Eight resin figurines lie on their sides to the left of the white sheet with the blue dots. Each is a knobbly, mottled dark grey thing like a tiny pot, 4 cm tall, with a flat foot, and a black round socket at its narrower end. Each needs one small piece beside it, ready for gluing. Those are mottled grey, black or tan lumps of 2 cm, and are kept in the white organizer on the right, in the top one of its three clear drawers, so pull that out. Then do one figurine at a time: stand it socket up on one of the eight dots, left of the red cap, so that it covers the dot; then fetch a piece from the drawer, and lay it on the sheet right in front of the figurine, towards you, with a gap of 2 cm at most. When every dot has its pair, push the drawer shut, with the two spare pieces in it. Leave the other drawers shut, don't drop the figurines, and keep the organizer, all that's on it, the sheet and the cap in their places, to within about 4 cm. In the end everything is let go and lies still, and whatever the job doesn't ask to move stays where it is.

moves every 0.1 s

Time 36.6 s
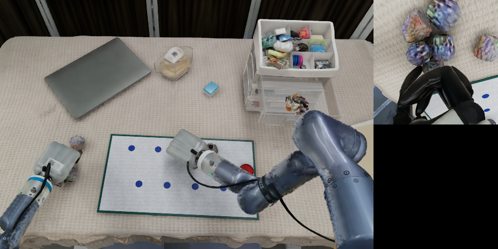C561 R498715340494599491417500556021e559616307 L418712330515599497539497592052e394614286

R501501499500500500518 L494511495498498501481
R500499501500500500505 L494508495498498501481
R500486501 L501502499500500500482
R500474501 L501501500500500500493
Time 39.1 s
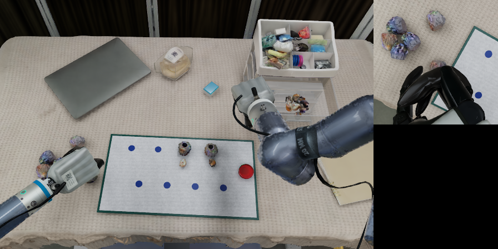C561 R538670352488599490480507598035e569572305 L431699330487594530591500541048e395611289

R550477518498527501500 L505516498506511503500
R552482519498527502505 L503510498503506501500
R552486520499527502505 L503504498
R553493518499526502500
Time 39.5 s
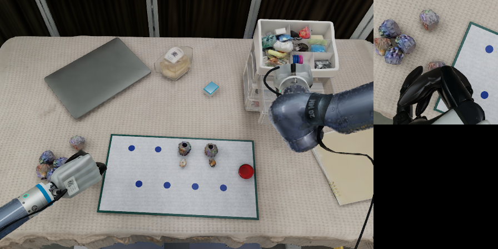C561 R559663359482598493518510598037e572565301 L432703330487593535594500534048e396616288

R553498518499526502500
R549506516499522501500
R542512514499517501500
R526522507499509501500
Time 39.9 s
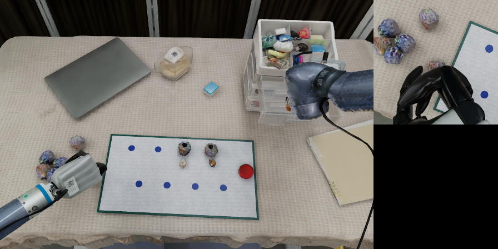C561 R577666366480598498543511589037e574568301 L432703330488593535594500534048e396616288

R515526503500504501500
R505519499
R503507499
hold
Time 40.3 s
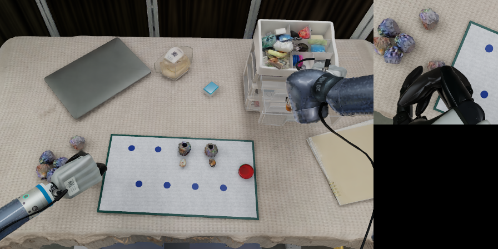C561 R579671366479598498545512589037e575572303 L432703330488593535594500534049e396616288

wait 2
L500509500
L500518500
L500523499
L499523500
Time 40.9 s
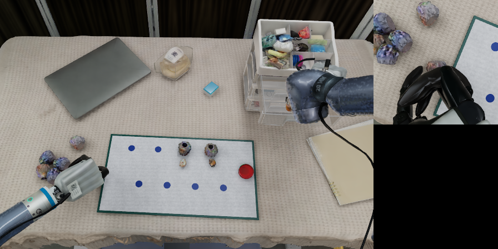C561 R579671366479598498545512588037e575573303 L432710329488593535594500533049e398622286

L500517500
L500512500
L500506501500499500484
L499502500500499500484
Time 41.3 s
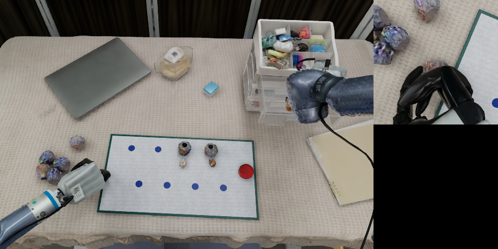C561 R579672366479598498545512588037e575573303 L432714329488593535594500534043e399627284

L499500501500500500484
L499500501500500500492
L500500501500500500471
L500500500500500500471
